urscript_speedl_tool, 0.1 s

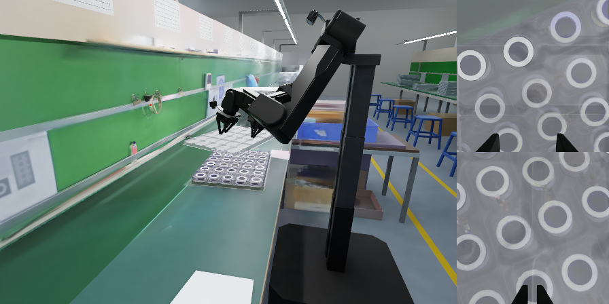R 121 328 1281, -36 79 -49, -83 -3 56, 5. L -23 278 1165, -29 94 20, 57 0 82, 32. Camera 472, 0 31 95, 100 0 0

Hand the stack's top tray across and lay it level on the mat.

speedl(in_tool([0.004, -0.002, 0.007, 0.00, 0.00, 0.00]), a=5) # right
rq_move(255) # right
speedl(in_tool([0.040, 0.064, 0.037, 0.07, 0.01, 0.07]), a=5) # left
rq_move(169) # left
